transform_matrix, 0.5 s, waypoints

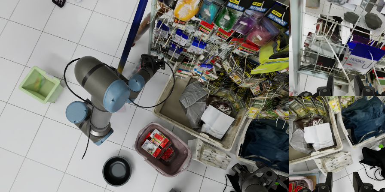R 338 -352 764, 36 -1 -93, 3 -100 2, 34. L 544 303 495, 80 15 -59, 39 -87 31, 34. Camera 125 23 1748, 15 15 -98, 70 -72 0
right matrix: 0.932 0.026 0.362 0.338 0.031 -0.999 -0.008 -0.352 0.361 0.019 -0.932 0.764; gripper: 0.034
left matrix: 0.465 0.386 0.797 0.544 0.471 -0.870 0.147 0.303 0.750 0.307 -0.586 0.495; gripper: 0.034

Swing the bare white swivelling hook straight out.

right matrix: 0.976 0.035 0.216 0.296 0.044 -0.998 -0.037 -0.241 0.215 0.045 -0.976 0.695
left matrix: 0.608 0.317 0.728 0.501 0.284 -0.943 0.173 0.331 0.742 0.102 -0.663 0.497
